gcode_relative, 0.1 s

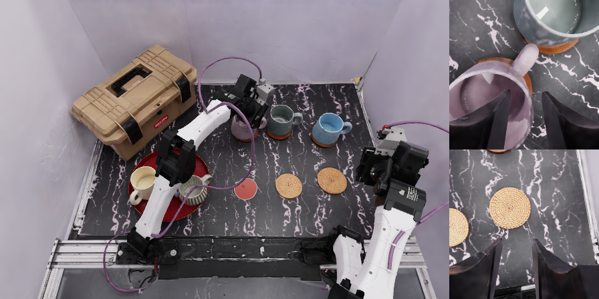R 191 -368 225, 75 -16 -64, -21 -98 0, 35. L 467 -70 97, 37 -55 -75, -75 -65 11, 34. Camera -172 28 947, 52 2 -86, 0 -100 -2

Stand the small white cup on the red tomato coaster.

T1 G91 G1 X0.0 Y0.0 Z0.0 A0.0 B0.0 C0.0 S34.4
T2 G91 G1 X-1.5 Y3.8 Z18.7 A0.0 B-0.2 C-0.6 S33.7
